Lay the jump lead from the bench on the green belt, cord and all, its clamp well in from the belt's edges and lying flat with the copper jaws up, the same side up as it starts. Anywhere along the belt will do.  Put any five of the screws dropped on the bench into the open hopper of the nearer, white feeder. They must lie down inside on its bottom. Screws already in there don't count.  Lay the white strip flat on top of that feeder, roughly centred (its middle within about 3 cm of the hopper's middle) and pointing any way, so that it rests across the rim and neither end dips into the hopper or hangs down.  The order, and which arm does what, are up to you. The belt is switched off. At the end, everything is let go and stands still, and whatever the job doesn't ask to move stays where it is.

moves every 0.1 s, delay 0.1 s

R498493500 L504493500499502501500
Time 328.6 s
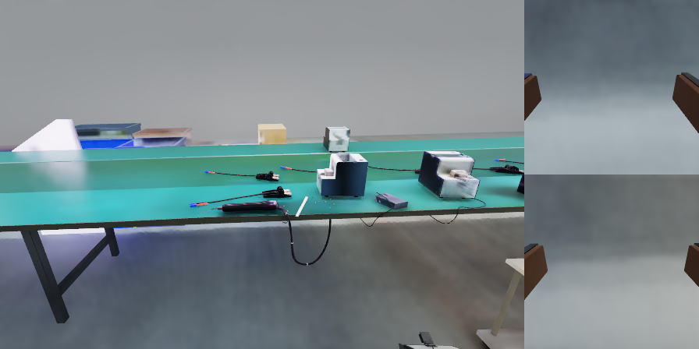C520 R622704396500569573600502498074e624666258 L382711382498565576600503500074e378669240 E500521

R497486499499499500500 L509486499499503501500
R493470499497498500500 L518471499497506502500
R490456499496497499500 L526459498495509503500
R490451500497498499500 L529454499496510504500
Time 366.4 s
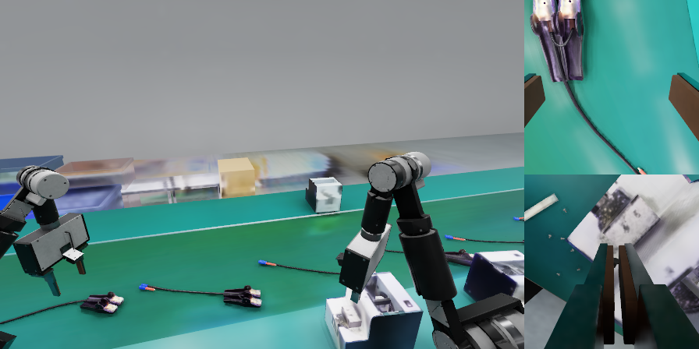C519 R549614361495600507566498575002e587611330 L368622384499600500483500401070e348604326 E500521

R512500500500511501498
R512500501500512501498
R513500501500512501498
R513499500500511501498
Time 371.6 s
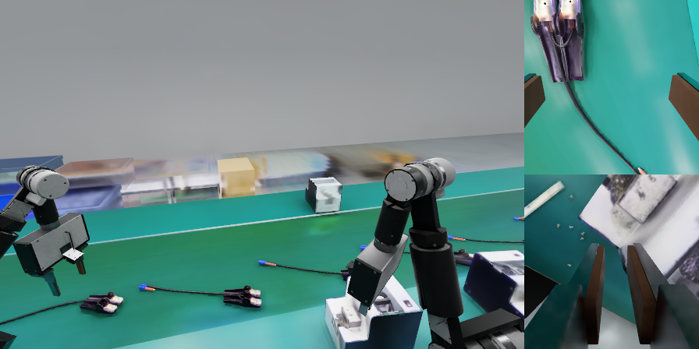C519 R548614352494599509565497576012e583616326 L368622384499600500483500401070e348604326 E500521

R474500482502478499500e484500494
R491500493501492500500e494500497
hold
hold
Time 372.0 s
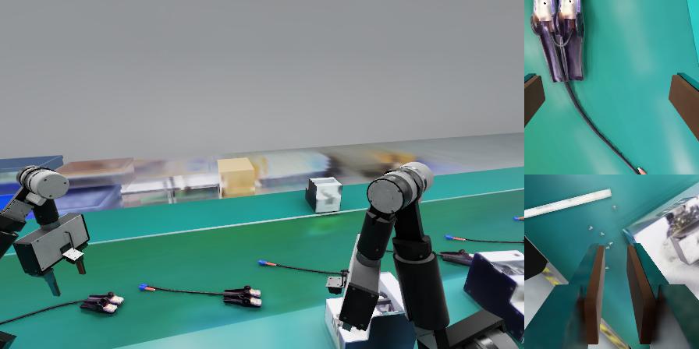C519 R539614345492599510542494590012e576616324 L368622384499600500483500401070e348604326 E500521

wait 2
R499502501500498499500e501501500
R498510502500491498500e505505499
R498519502501483497500e511511498
R498528502501477495500e515515496
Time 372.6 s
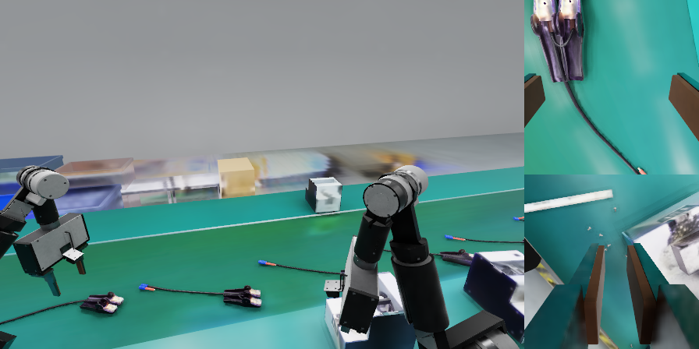C519 R538617346493599510532493594012e578618323 L368622384499600500483500401070e348604326 E500521

R498535500500472494500e518518495
R498540497498469495500e521520494
R499544494497468495500e522521492
R500544491497469495500e521520492
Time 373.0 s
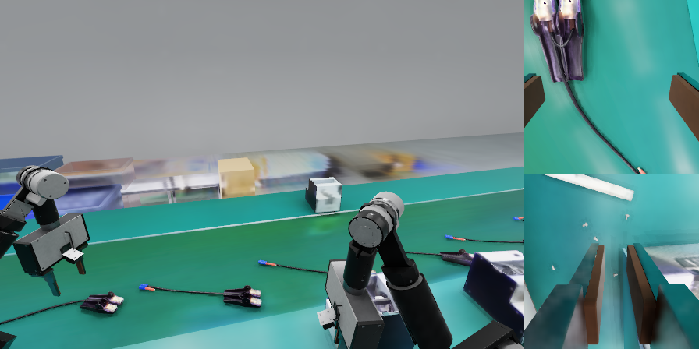C519 R537633345497600507486492599011e586626321 L368622384499600500483500401070e348604326 E500521

R500542489496471496500e520517492
R501537489495476497500e517515492
R502528490496482498500e513511494
R501516493498490499500e508506496
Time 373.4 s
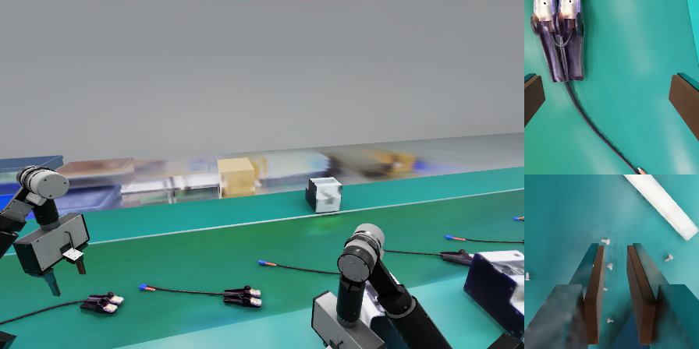C519 R536650340500600501447499585011e593633318 L368622384499600500483500401070e348604326 E500521

R501505498499497500500e503502498
hold
hold
hold
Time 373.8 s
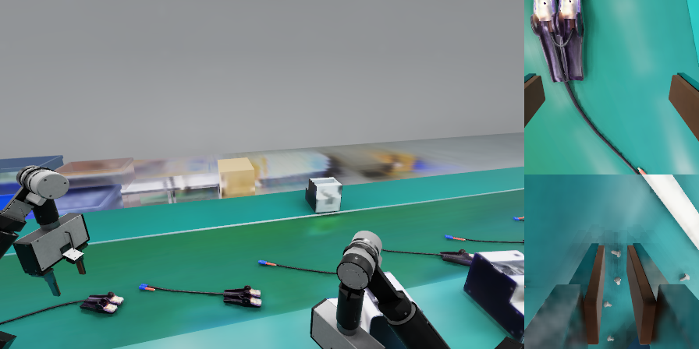C519 R537653339500600499442501582011e595634317 L368622384499600500483500401070e348604326 E500521

hold
R500503500
R499505499
R500505499
R500505500
R500504500e495505494
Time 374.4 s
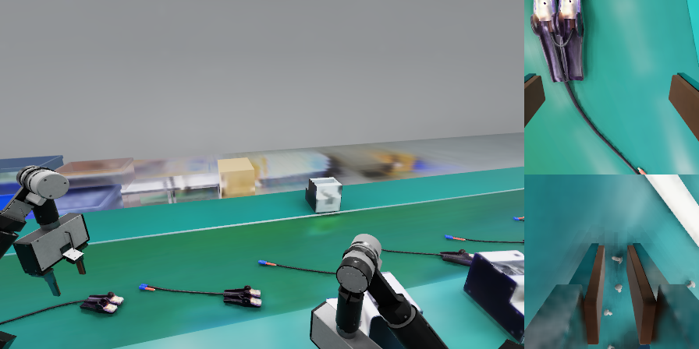C519 R536655339500600499442501582011e595635316 L368622384499600500483500401070e348604326 E500521

R500502500e494506493
R499501500500500500488
R500500500500500500488
hold
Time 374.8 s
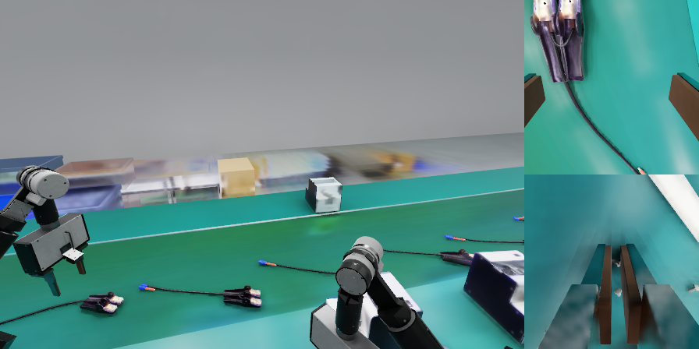C519 R536656339500600499442501582004e594637315 L368622384499600500483500401070e348604326 E500521

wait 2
R500495500500502500496
R500491500500505500496
R501483502501511501496
R502476504501516502496
